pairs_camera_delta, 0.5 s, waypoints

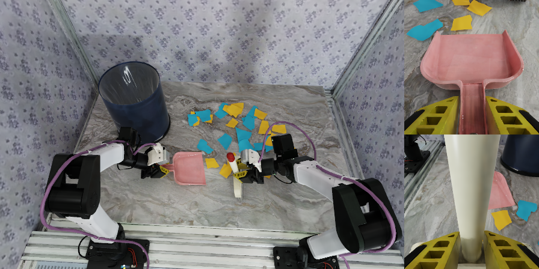R 119 129 846, -90 19 39, 5 -85 53, 23. L -136 127 918, 76 30 58, 10 82 -56, 25. Camera 884, -1 -55 -84

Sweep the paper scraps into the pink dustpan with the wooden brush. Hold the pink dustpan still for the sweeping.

R: position x=+2 y=+16 z=+1 rotation rx=-2.6 ry=+0.0 rz=-0.6 grip=-23 | L: position x=-1 y=+3 z=+0 rotation rx=-0.6 ry=-0.4 rz=-0.1 grip=-25
